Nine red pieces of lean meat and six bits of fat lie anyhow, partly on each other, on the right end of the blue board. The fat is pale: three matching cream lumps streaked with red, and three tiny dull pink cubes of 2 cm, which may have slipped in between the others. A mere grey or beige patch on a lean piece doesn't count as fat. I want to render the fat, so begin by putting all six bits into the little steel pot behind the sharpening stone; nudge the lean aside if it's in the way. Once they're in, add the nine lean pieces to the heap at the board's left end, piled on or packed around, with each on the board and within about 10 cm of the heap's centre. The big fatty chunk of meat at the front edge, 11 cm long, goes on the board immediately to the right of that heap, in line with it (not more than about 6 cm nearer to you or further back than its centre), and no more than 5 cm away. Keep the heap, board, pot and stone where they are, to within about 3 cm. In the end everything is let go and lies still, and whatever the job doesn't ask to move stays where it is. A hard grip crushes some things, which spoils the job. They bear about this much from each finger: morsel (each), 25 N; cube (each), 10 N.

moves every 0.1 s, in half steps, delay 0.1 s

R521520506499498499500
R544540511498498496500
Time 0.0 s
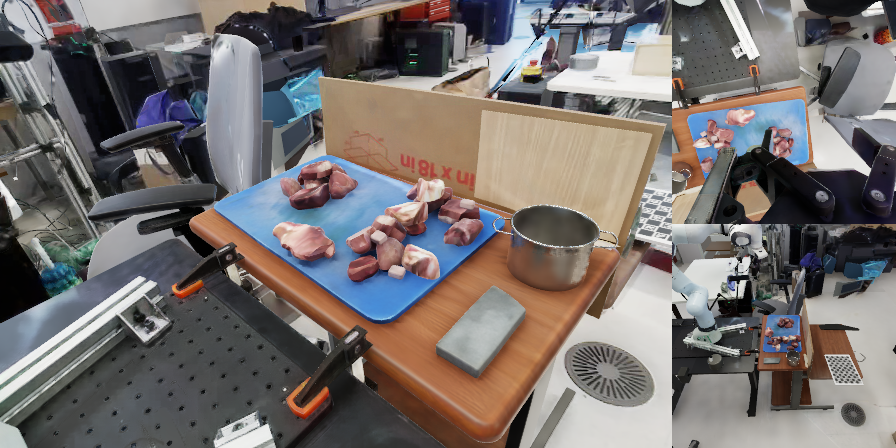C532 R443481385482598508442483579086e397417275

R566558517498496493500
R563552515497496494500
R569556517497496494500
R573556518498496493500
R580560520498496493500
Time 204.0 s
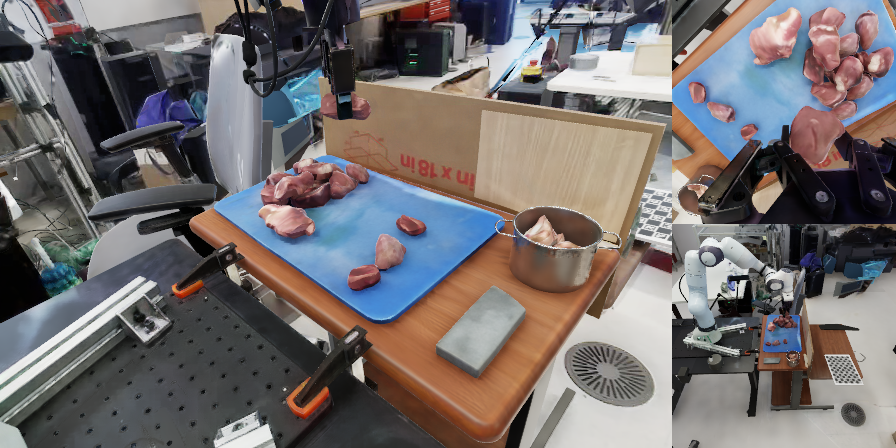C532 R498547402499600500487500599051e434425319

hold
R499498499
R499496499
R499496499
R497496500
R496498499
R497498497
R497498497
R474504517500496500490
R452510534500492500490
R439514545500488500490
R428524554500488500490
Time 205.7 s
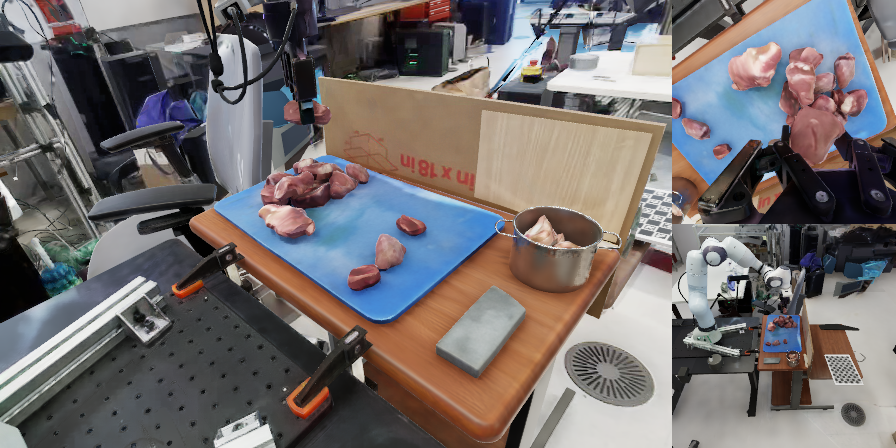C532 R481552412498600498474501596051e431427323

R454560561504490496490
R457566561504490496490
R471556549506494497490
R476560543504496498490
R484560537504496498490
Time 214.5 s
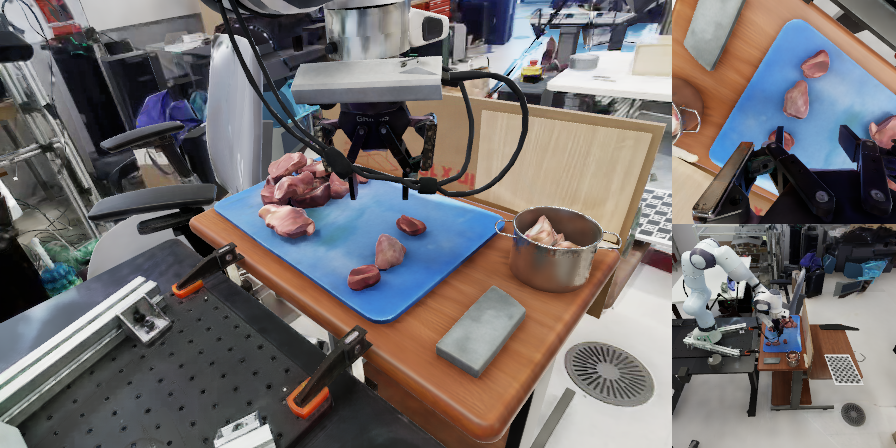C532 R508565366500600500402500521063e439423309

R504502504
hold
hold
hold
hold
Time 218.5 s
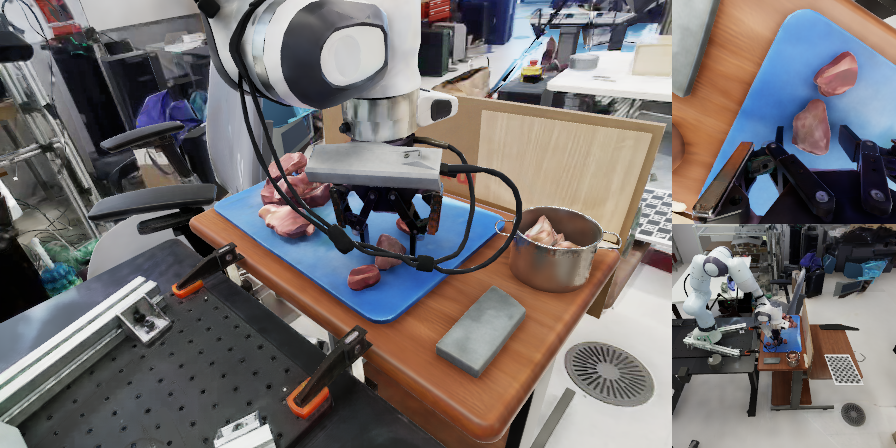C532 R510586363500600499405500530062e451433317

R499498499500500500460
R499498499500500500460
R499498499500500500460
R499498499500500500466
R499498499500500500467
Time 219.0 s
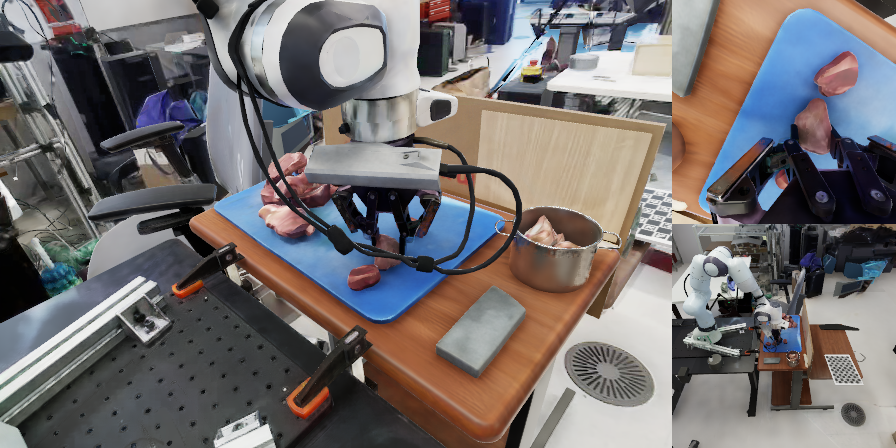C532 R510586363501600499405501530033e451432317

R499498499500500500467
R499474499500500500467
R500448500
R499432513500502500490
R492422523
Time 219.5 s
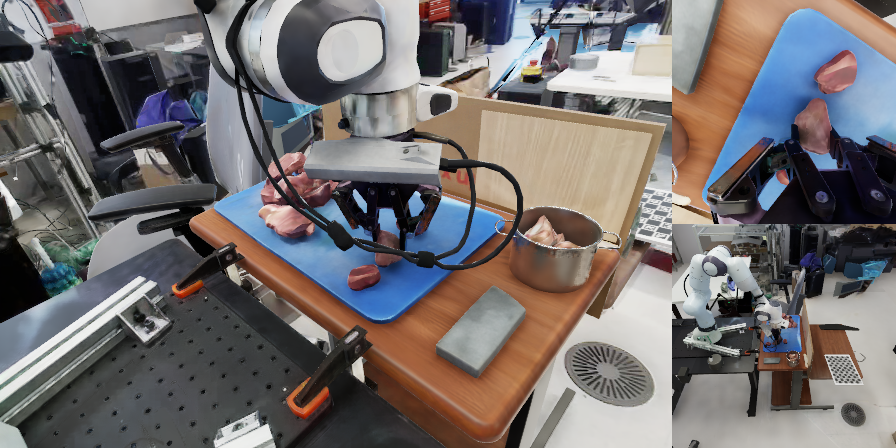C532 R511583364502600500405501530032e450431316

R484414556499504504490
R475410586497506506490
R475408613497506506490
R477406625496508504490
R481408630496508504490
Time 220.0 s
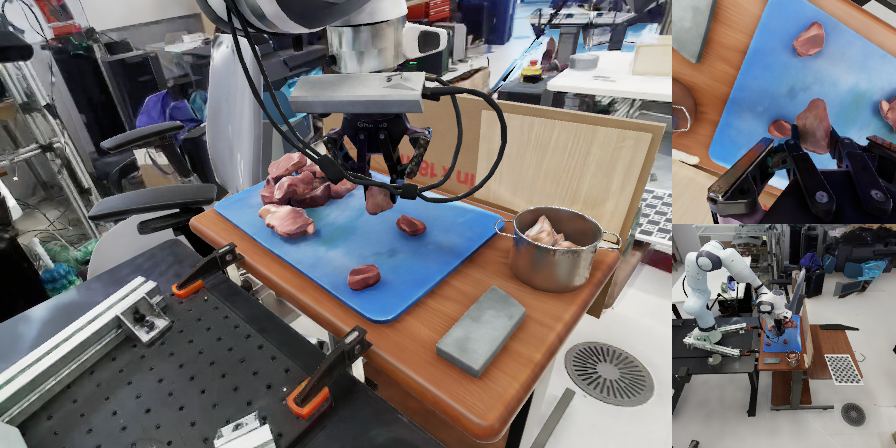C532 R508567375502600501406502533032e442426314

R484410627496508504490
R486412626496508504490
R488414625496506504490
R492438594496504504490
R495466564496502504490
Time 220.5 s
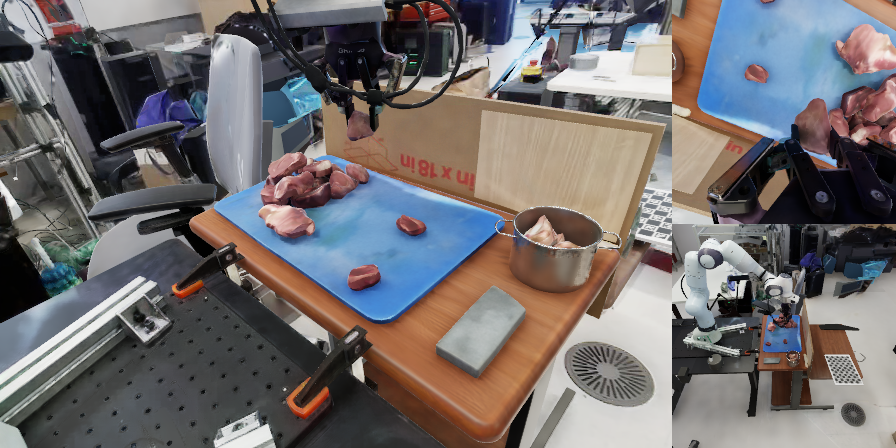C532 R505550398502600501407502538032e438425316

R501492534496502504490
R503508517495500506490
R502514513495500506490
R502514513495500506490
R503512514495500506490
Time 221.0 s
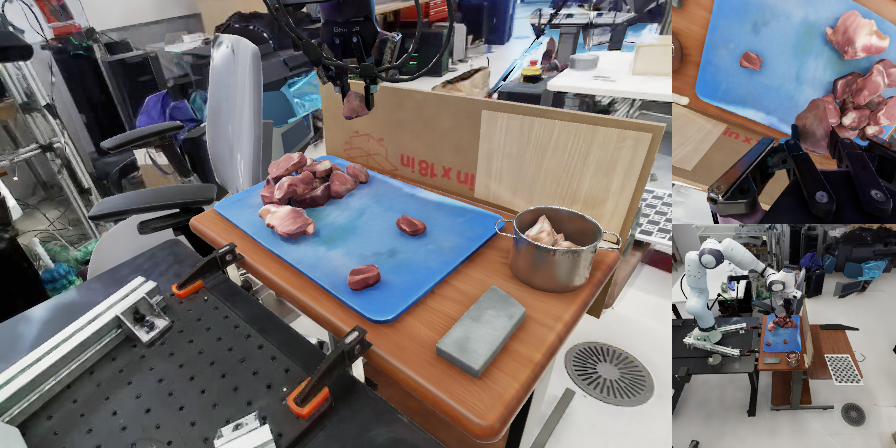C532 R504546402502600501408502539032e437426317

R503510514496500504490
R503508514
R502506513
R499502510
R497498506
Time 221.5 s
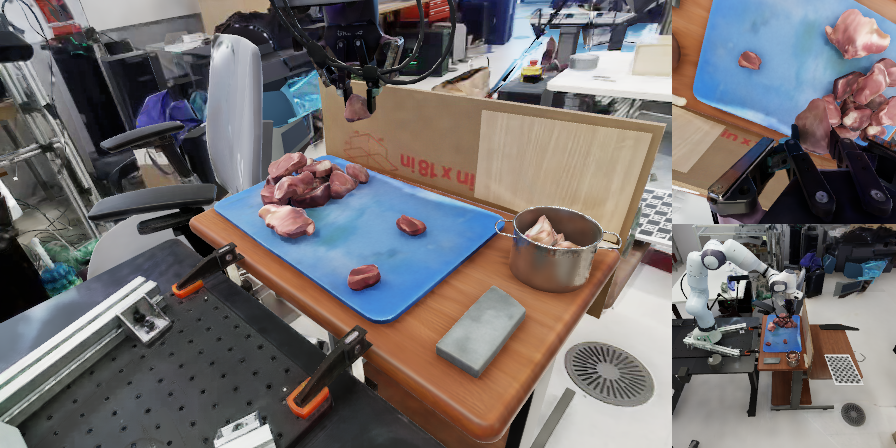C532 R505548404500600499408501539032e439427319

R497496500
R497496497
R498498496
R498498496
R498498496
R498498496
R498498496
R498498496
R498498496
R488510522
R478522548
R477526555
R476542570
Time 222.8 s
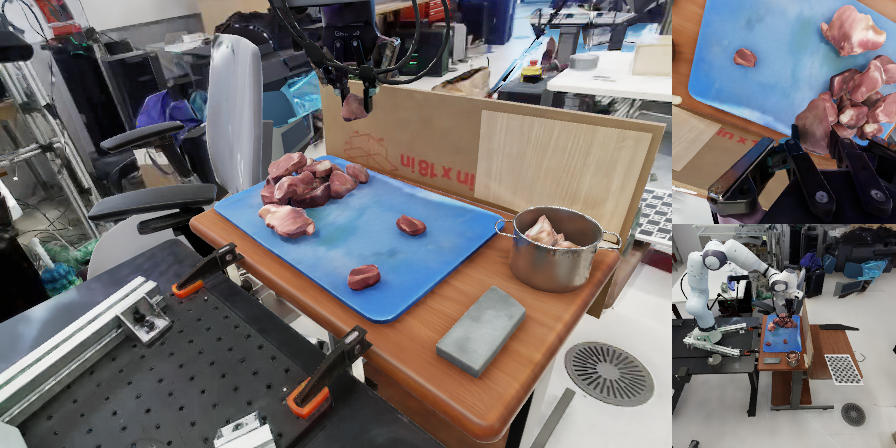C532 R503548406500600499408500539031e439428321

R482556579
R494554568
R500566568
R503576568
R504588564
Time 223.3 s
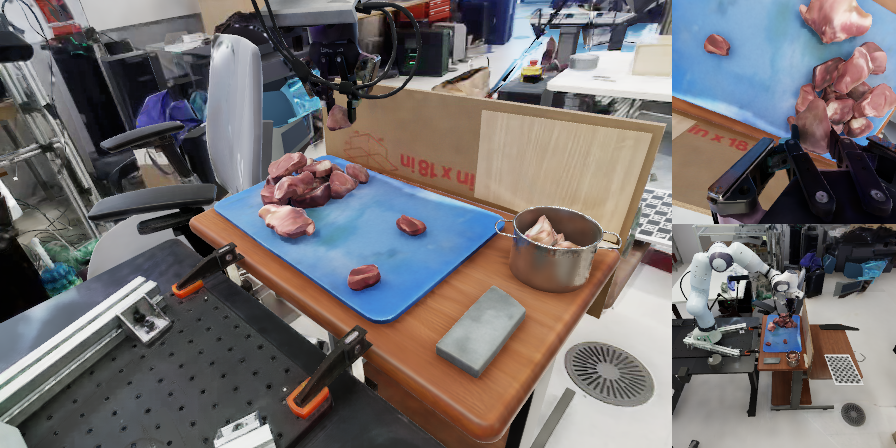C532 R497556415499600498408500539031e442433328

R504594558
R506582546
R510572536
R514560529
R515550525
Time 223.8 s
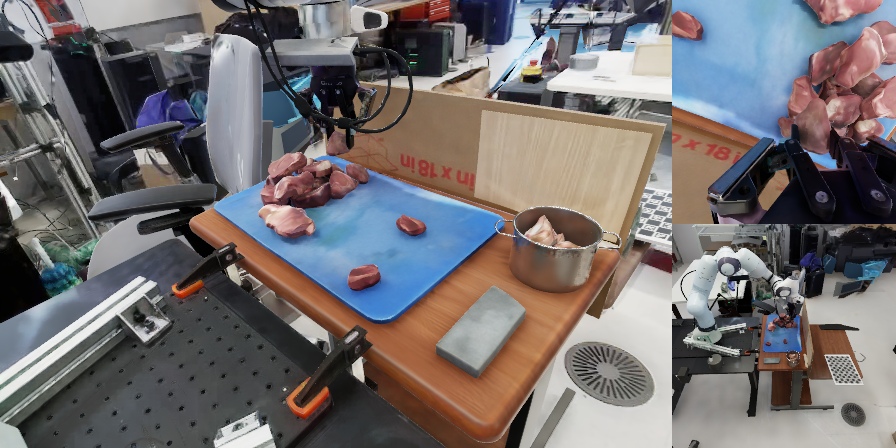C532 R495569420499600498408500539031e445439334

R514544524
R514540524
R514538521
R514536521
R512534519
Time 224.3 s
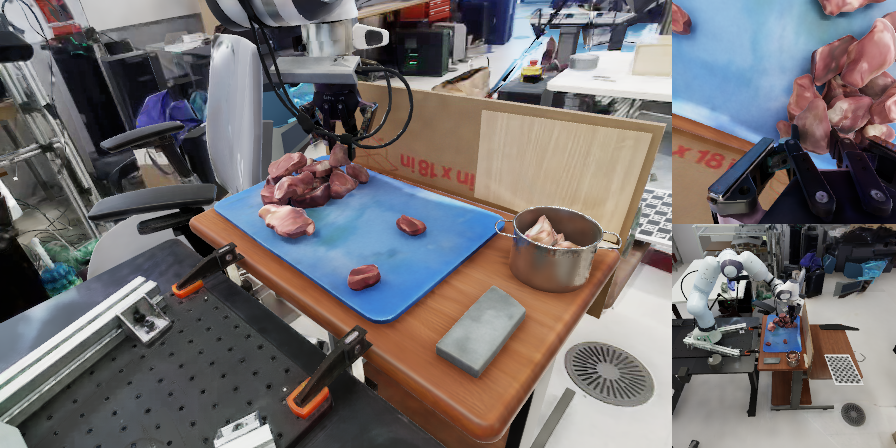C532 R495574421498600498408499539031e447442336

R512534519
R513530518
R513526518
R513522518
R512518517
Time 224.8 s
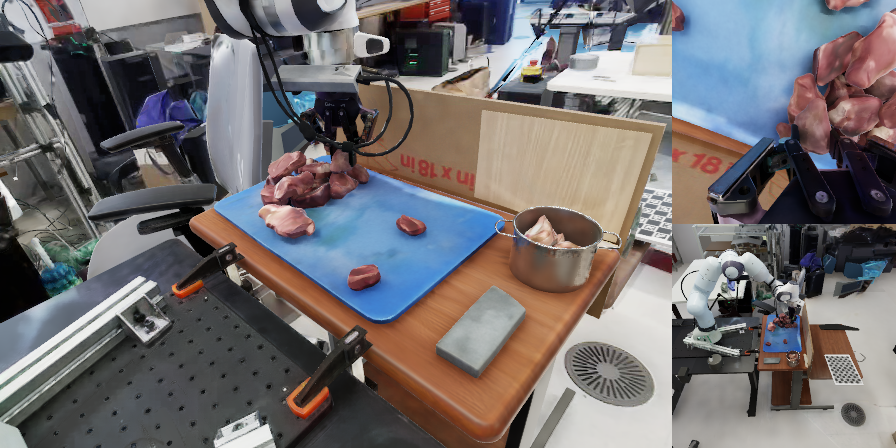C532 R496576421499600498408499539031e447444337

R512518517
R510518515
R510518515
R509516514
R506512511
R506504508
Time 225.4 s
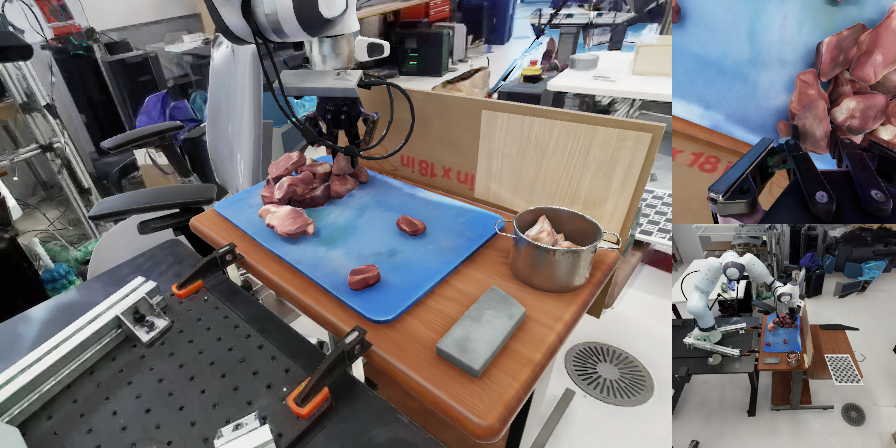C532 R497578422500600499408500539031e448445338

R503506506
R502506504
R501506501
R501504501
R500504500
R500504500
R500504500
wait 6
R500502500500500500514
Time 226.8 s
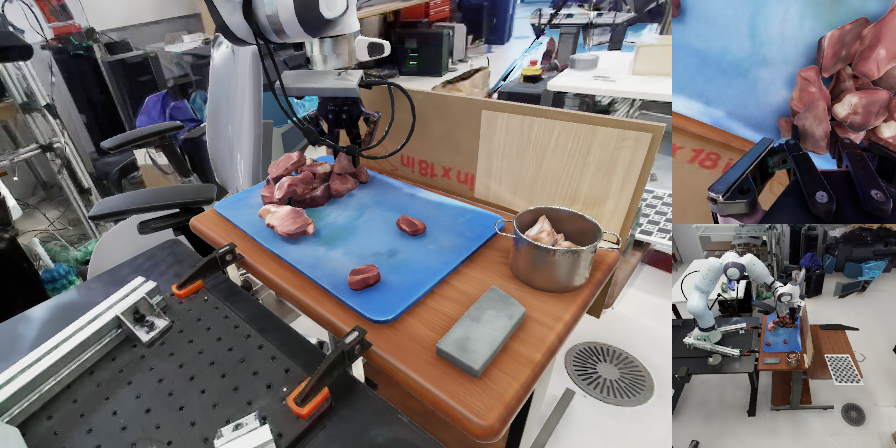C532 R497578423501600500408501539031e448445339

R500502500500500500512
R500474500500500500512
R499444499499500501507
R500430494
R498428485
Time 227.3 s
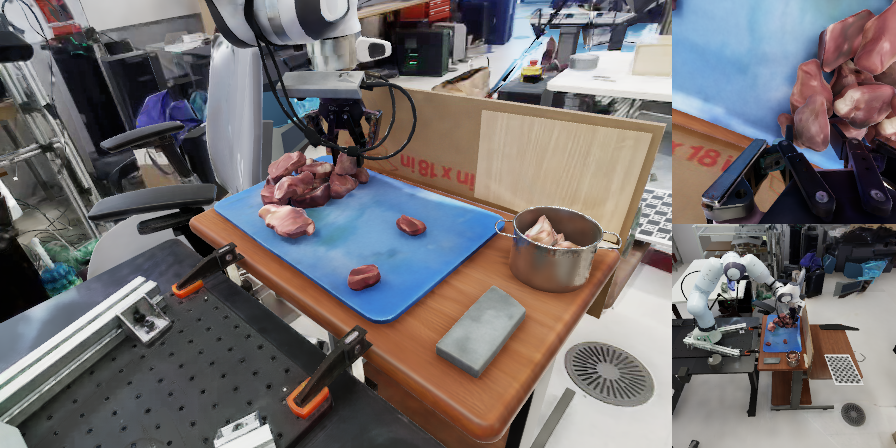C532 R498578425501600501408501539043e448446339

R498432460494504503500
R502438442493506505500
R515446416493508505500
R521452394495510506500
R522456385495512506500
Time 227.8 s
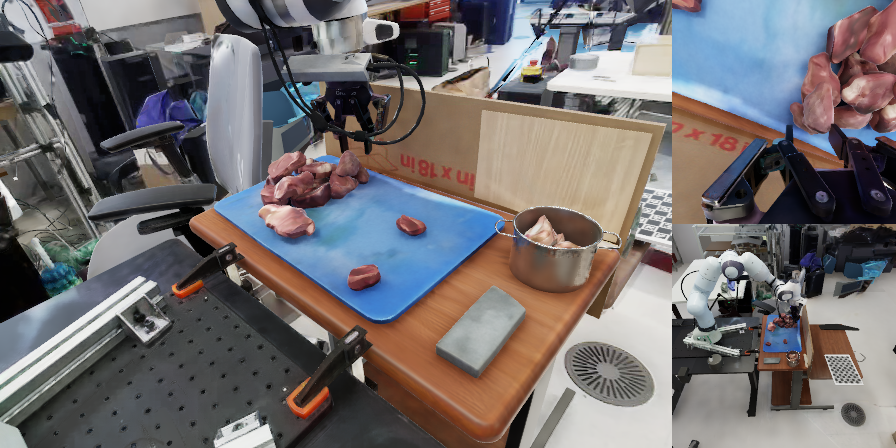C532 R503572423503600502409502541043e448443336

R521462380496510507500
R518464383499510507500
R517468385499510507500
R504468414502506507500
R502470415502506507500
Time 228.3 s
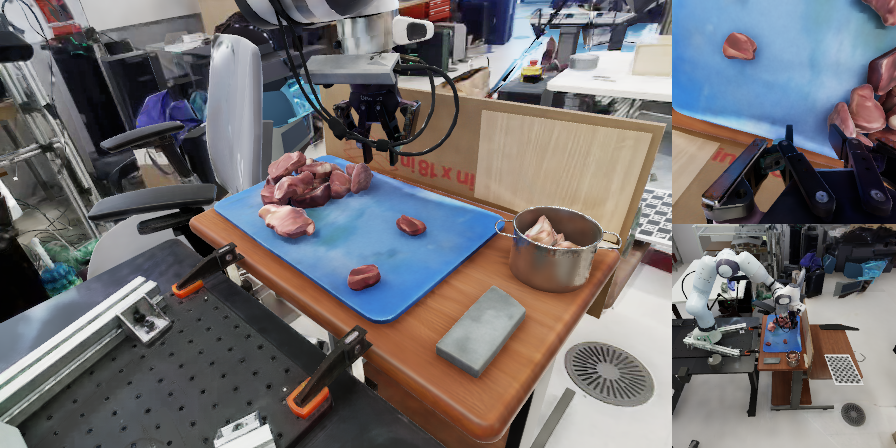C532 R513571406503600499413503549043e449439330

R505470415503506506500
R509472408503506506500
R504472419503506506500
R501470425503504506500
R495470435503504506500
